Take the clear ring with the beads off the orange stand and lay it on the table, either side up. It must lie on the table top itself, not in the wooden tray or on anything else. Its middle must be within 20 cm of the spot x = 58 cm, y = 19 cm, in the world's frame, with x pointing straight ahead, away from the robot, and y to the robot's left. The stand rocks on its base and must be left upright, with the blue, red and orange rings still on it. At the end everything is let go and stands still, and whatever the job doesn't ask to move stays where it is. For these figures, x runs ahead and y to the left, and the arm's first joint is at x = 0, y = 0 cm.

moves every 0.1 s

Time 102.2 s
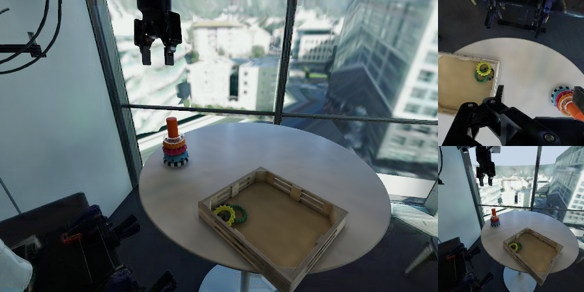C528 R464520386494598482423507564087e392440304

R504510510499506503500
R508521520499512507500
R509522523499513508500
R513527531499516510500
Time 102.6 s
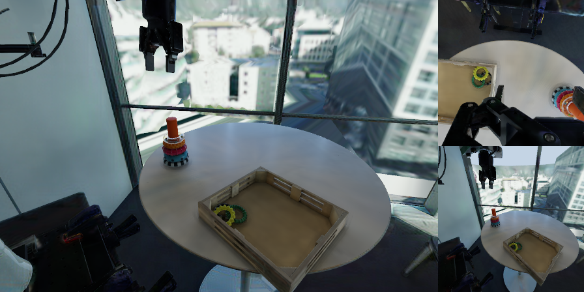C528 R465525388489598481428505569087e396440309

R515528536499518511500
R514523534499516509500
R515524535499517510500
R514526537499518510500
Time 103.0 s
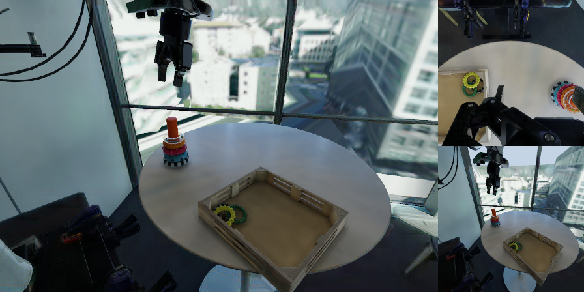C528 R467533395479596482437501578087e405441317

R512521532499516509500
R513523534499517510500
R513525536499519511500
R511520531499517510500
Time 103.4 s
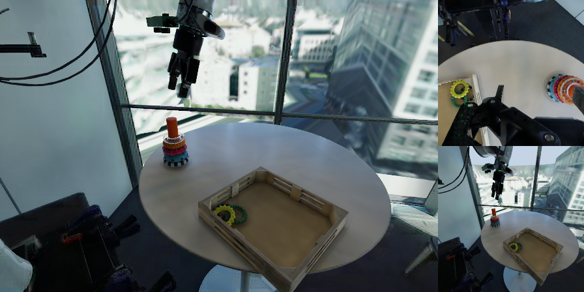C528 R470541403469594485450497587087e415445325

R512523532498518511500
R512526534498519511500
R510521530498516510500
R509524531498517511500
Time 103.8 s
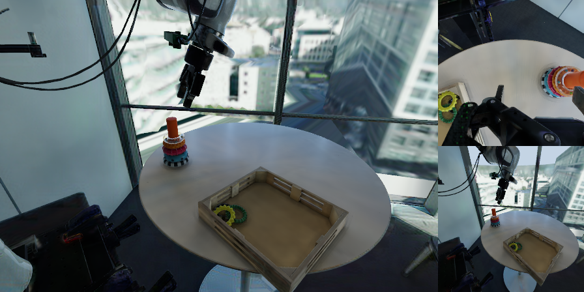C528 R473551412457590490467494594087e425451333

R509526533498518512500
R508521529498516510500
R509524530498517511500
R508526532497518512500
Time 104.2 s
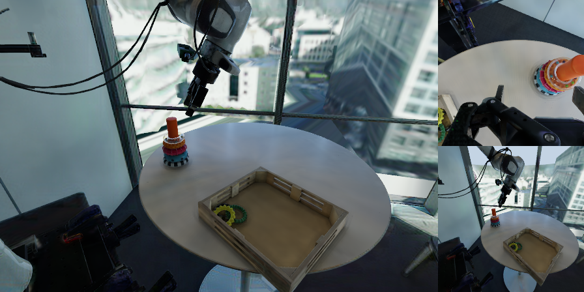C528 R474558418449586495480493598087e431457338

R507522529498516510500
R506526530498517511500
R505529532498518511500
R505524528498516509500
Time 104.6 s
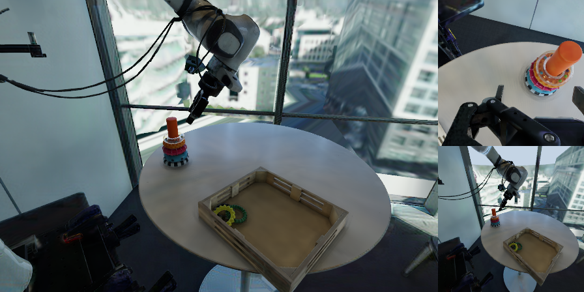C528 R474568426440580503498494600087e438465343

R505527528498517509500
R503527528498517509500
R502525527498516509500
R503517521499512507500
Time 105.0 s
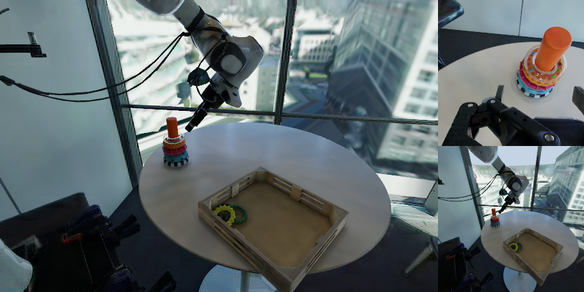C528 R473576431435575509510496599087e443471346

R501514518499511506500
R500511516499510505500
R499509515499510505500
R498509513500509504500
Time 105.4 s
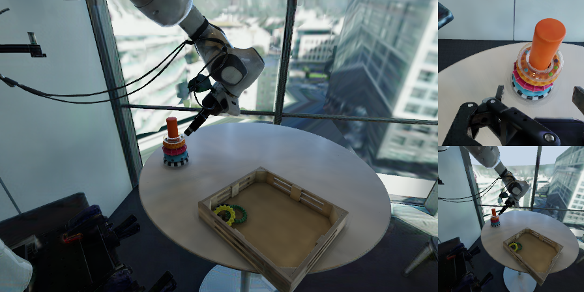C528 R472581434432572514519498598087e445475348

R498508512500508504500
R498507511500508504500
R497506510499508504500
R496506509499508504500
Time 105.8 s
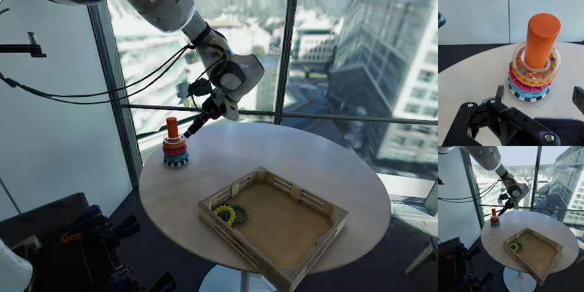C528 R472584436431570517524499597087e446476348

R496505508499507503500
R497503507500506503500
R498500506500505502500
R499499506500504502500
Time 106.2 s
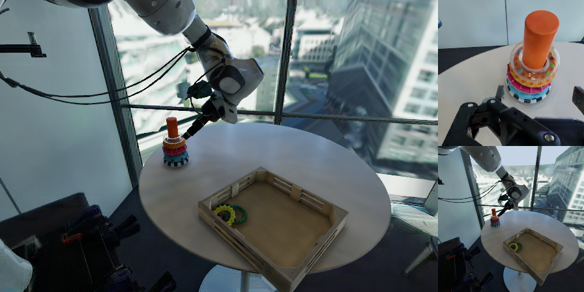C528 R471586436431570519526500597087e446477349

R499498505500503502500
R499497505500503501500
R500498504500503501500
R500499503
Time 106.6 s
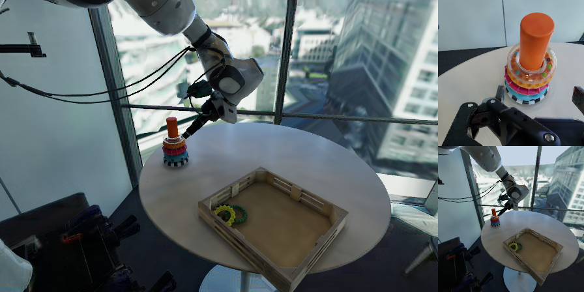C528 R471585437431569520528500596087e446477349

hold
hold
hold
hold
R486505503
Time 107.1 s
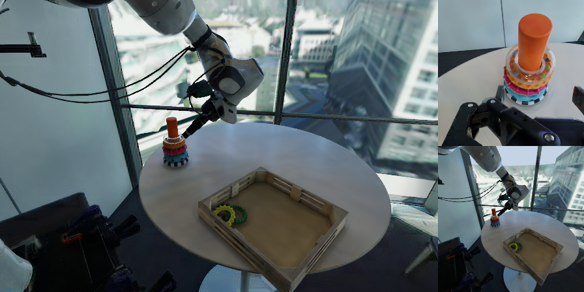C528 R471585438430569521529500596087e446477349

R474509506
R467512507
R467512506
R471510504
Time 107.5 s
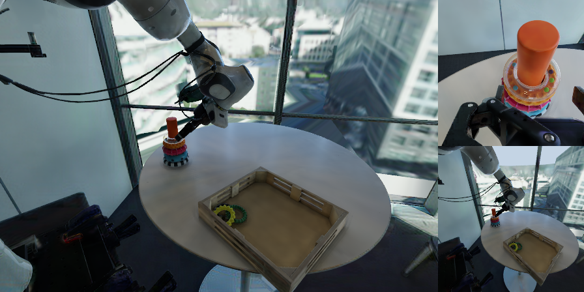C528 R462590441430568521530501595087e445477350

R477507502
R482504500
R486501499
R490499498
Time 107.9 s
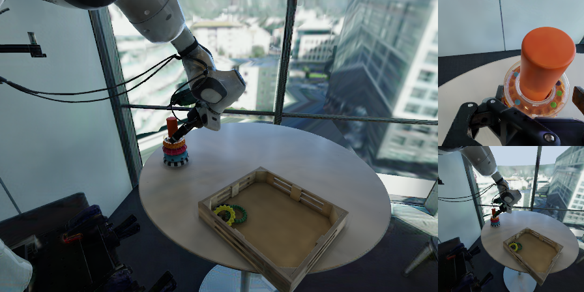C528 R457593442430568521530501595087e443477351

R492499498
R492499498
R491500499
R490501499
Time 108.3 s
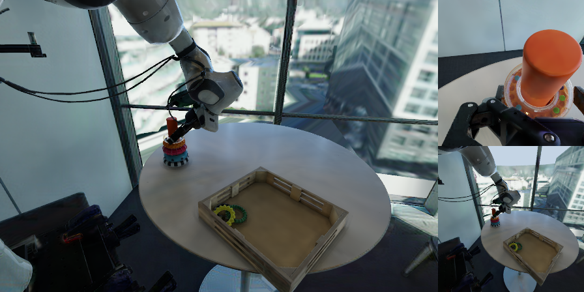C528 R455594443430568521530501595087e443477351

R491500499
R494499499
R496497498
R498496498
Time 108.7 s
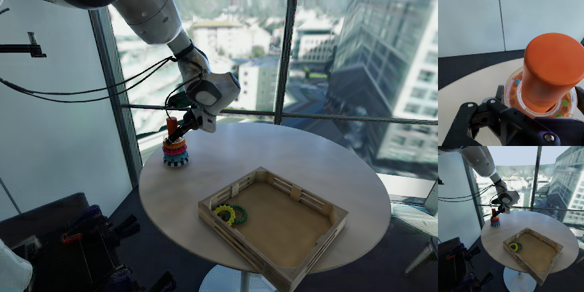C528 R454595443430568521530501595087e442476352

R498496498
R498496497
R499496497
R499497497
R500499498
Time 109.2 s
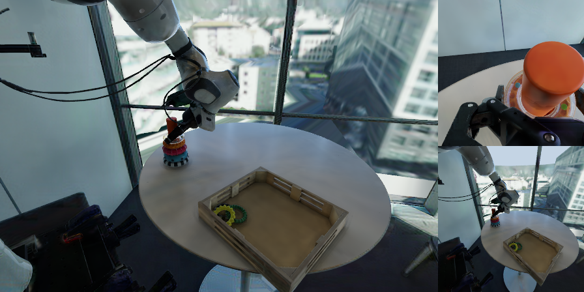C528 R453594443430569521530501595087e442475351

R501501498
R501502498
R501502499
hold
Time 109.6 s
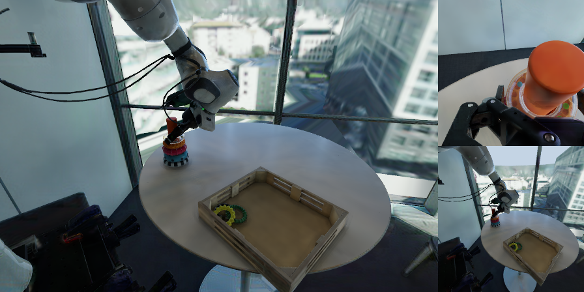C528 R453594442431569521529501596087e441475351

hold
hold
hold
R500500501500500500460
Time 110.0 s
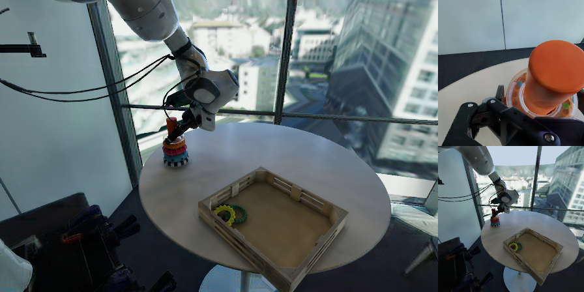C528 R453594442431569521529500596086e441475351

R501500501500500500460
R501500501500500500460
R501500501500500500460
R501500501500500500460
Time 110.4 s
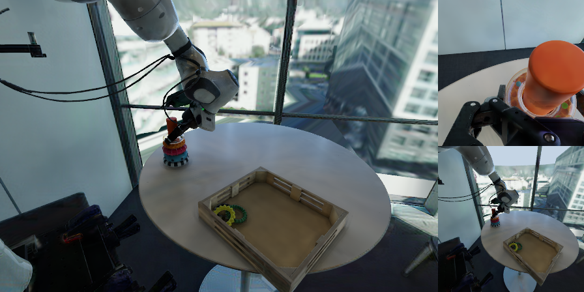C528 R453594442431569521529500596084e441474351

R501500501500500500460
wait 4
R501488501
R500476500
R500456499
R498439497
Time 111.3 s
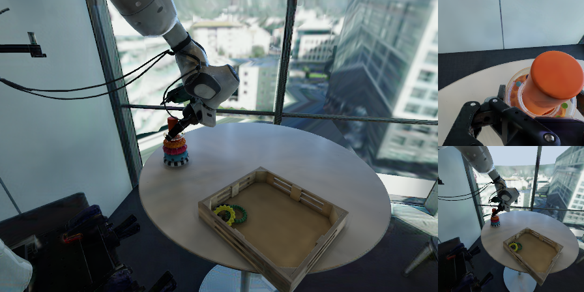C528 R454589443431569522529498596084e440472350

R496425494
R496419492498501502490
R496440490497501502490
R496465489496501502490
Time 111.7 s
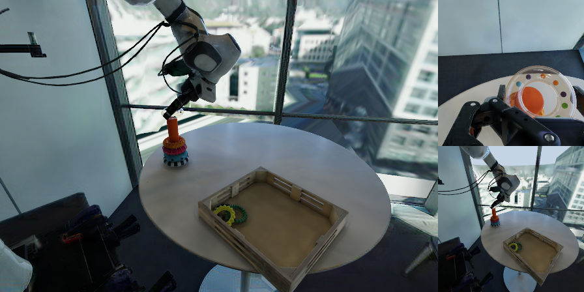C528 R454568445432569523528496596084e435464345

R495488488496501502490
R495501488496501502490
R495504488496501503490
R496502490496501502490
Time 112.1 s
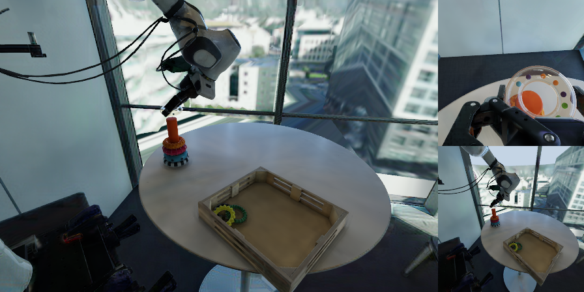C528 R453567443431569522529498596084e434463344

R498499493497501502490
R498498495
R499497497
R499498498
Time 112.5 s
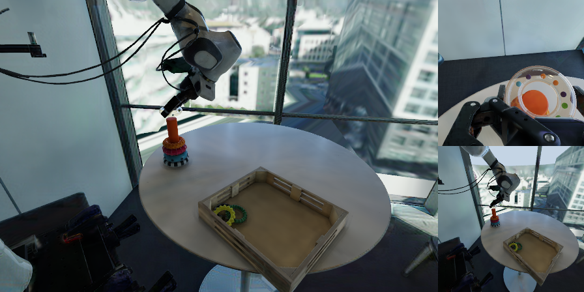C528 R453567442430568522530500595084e434463344

R499498499
hold
hold
hold
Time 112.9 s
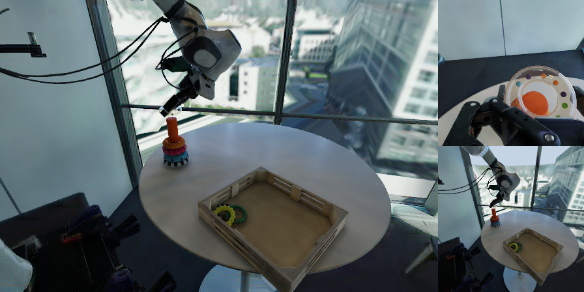C528 R453566442430568521529500596084e434463344

hold
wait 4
R514500506
R528500511500502500490
R532499513
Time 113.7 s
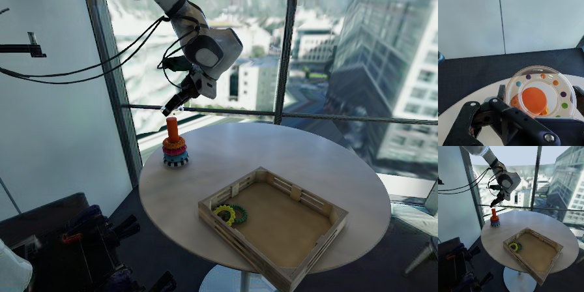C528 R455566441431569521530500595084e435463343

R540503517
R545507520500502501490
R548510523
R549518524499502501490
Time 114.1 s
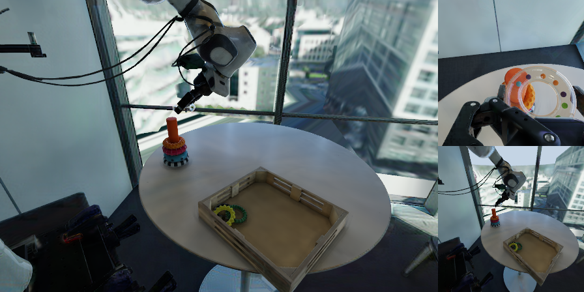C528 R467565445432569524533500594084e440469345

R549525524
R546530524500502501490
R538539521
R531546518500501501490
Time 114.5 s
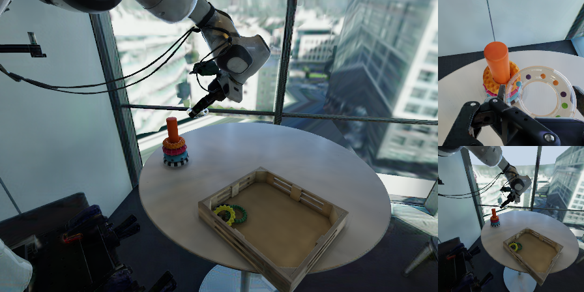C528 R478572449433569526536500593084e447480350

R525549516499501501490
R519552514499501501490
R515554513500502500490
R513554511
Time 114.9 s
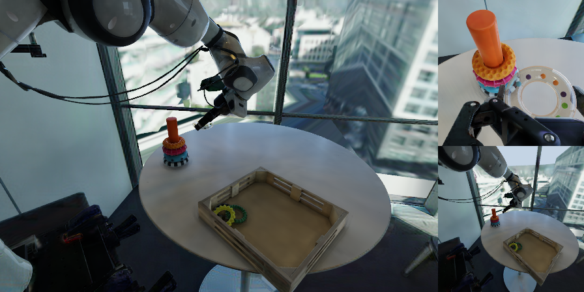C528 R482585451432568527538502593084e452490353

R512555511501502499490
R511556511
R510556511502502498490
R508554511502501498490
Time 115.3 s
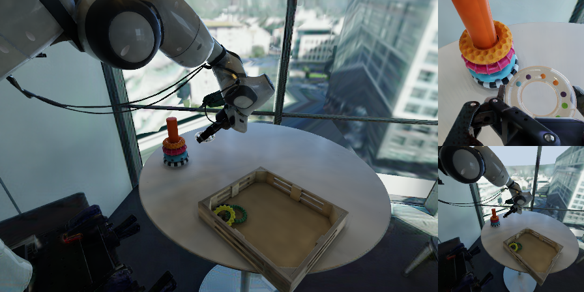C528 R484599451432568528541504591084e454499354

R507550510503501497490
R506544511503500497490
R505537511503500497490
R504531512503500498490
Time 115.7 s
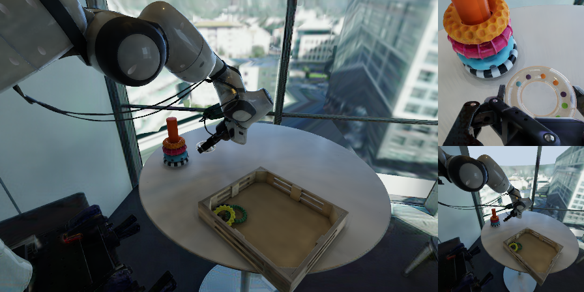C528 R484609451433568529543504590084e455505356

R504525512504499498490
R504522511504499498490
R504521511504499498490
R504520511504499498490
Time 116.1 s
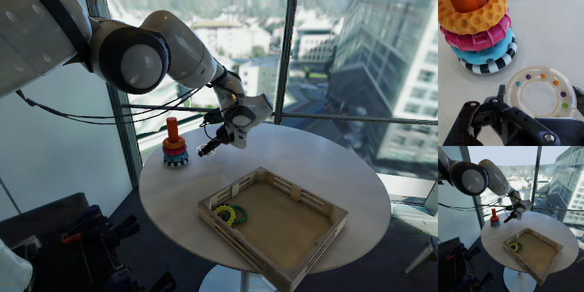C528 R484613451433568529543504590084e455508356

R503521511504499498490
R503521510504499498490
R502521510504499498490
R502518510503499497490
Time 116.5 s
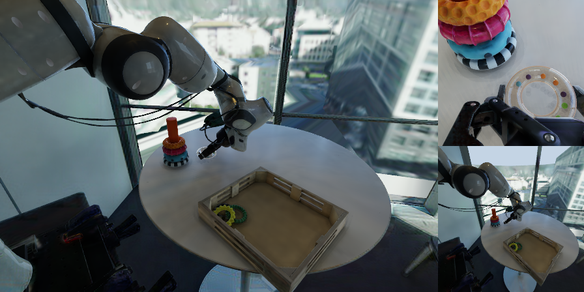C528 R485616451433568529543504590084e456511356

R502514511503499497490
R502511511504498498490
R502510510503498498490
R502511509503498498490
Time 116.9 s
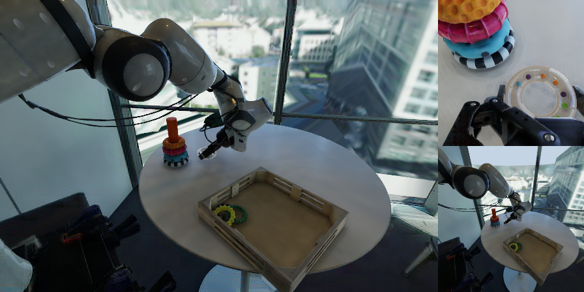C528 R485617452433569529543503590084e456512357

R501511508503498498490
R501510507503499499490
R501508505
R502504503
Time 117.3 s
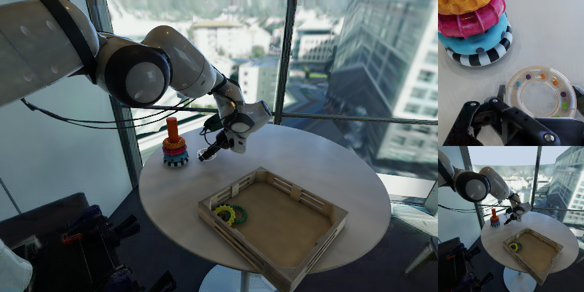C528 R484619453433568530542501591084e455515357

R503501502
R502499501
hold
hold
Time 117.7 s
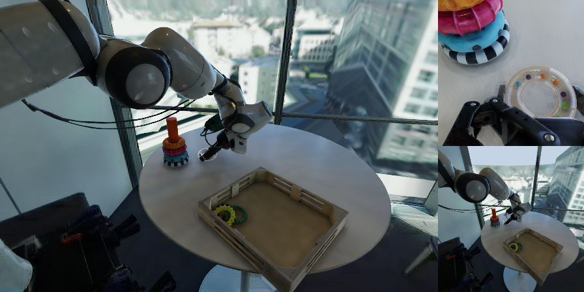C528 R485620454434568531542500591084e455515358

hold
hold
hold
R499499498499500500514
hold
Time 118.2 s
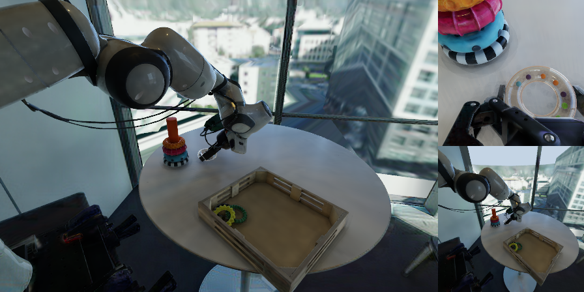C528 R485620454434568531542500591085e455515358

hold
hold
hold
hold
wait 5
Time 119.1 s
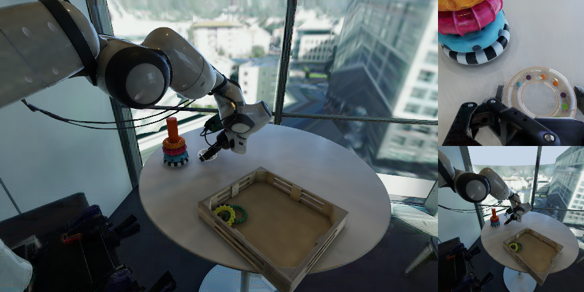C528 R485620454434568531542500591087e455515358

R503493498
R506487497
R512474494
R516463490
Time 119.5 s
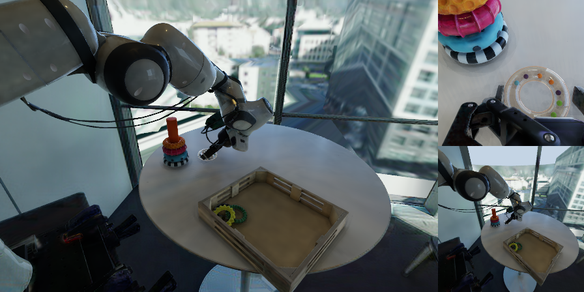C528 R487616454435569531542499591087e455513357

R522448486
R526438482
R519453484
R511472488
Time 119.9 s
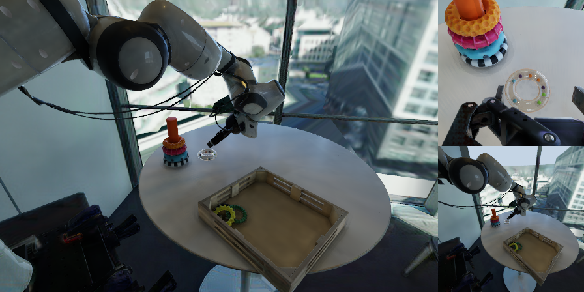C528 R495600451435569532543499590087e456507354

R503491492
R497502495
R496505495
R497504496
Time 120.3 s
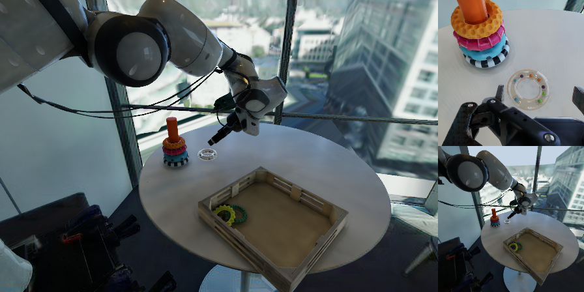C528 R495599449434569531543500590087e457505354

R499502498
hold
hold
R501500503
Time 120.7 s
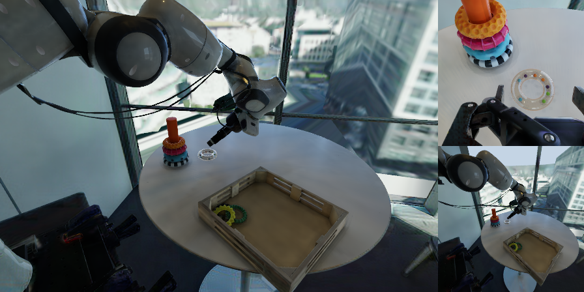C528 R494599448434569530542501591087e457505354

R502500503
R503500502
R503500501
R503500501
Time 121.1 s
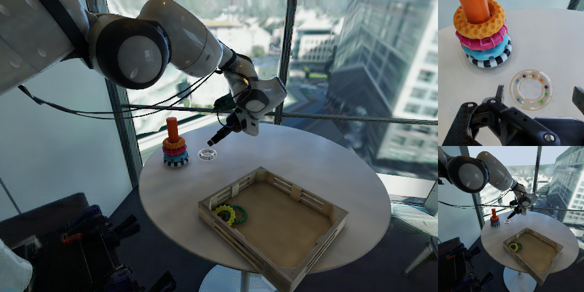C528 R495599449434569530542501591087e457506354

R501500500
hold
hold
hold
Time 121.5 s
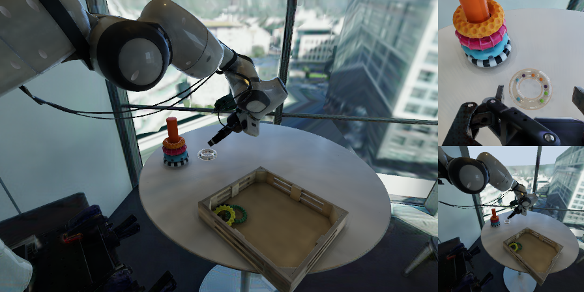C528 R495599449434569530542501591087e457507354

hold
hold
hold
hold
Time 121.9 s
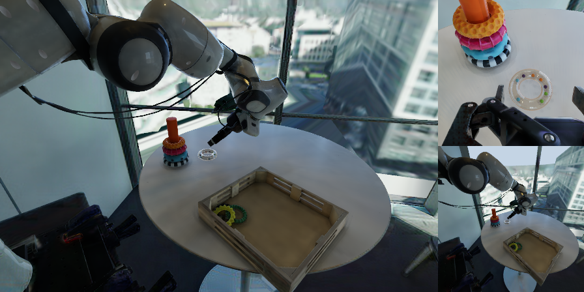C528 R495599449434568530542501591087e457507354

hold
hold
hold
hold
